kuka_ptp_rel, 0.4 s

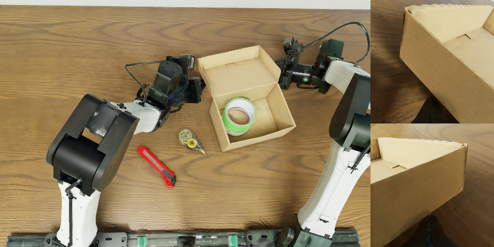R joints -18 142 96 -29 -70 -50, 502 -243 46, 37 87 -33, 78 -48 -40, 0. L joints -28 125 63 31 21 -34, 447 -53 48, 53 -68 -50, -32 -71 63, 0. Camera 67 30 786, 33 -4 -94, -1 -100 3

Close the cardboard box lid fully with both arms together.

R: PTP_REL {A1 0.00, A2 -0.02, A3 0.12, A4 -0.20, A5 0.05, A6 -0.24}
L: PTP_REL {A1 -0.03, A2 0.10, A3 -0.12, A4 0.11, A5 -0.05, A6 0.04}
